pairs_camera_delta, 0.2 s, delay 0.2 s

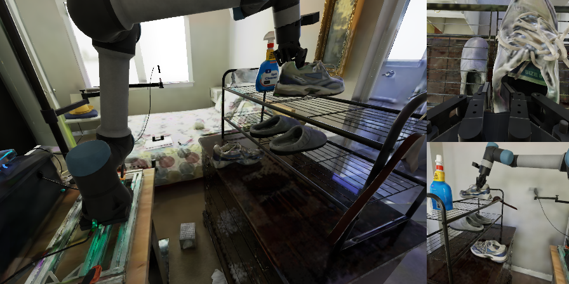R 274 -245 609, 32 77 55, 38 43 -82, 19. Camera 474, -3 -90 -44

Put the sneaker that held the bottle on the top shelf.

position x=+4 y=+0 z=+2 rotation rx=-0.1 ry=+0.1 rz=-0.5 grip=-18
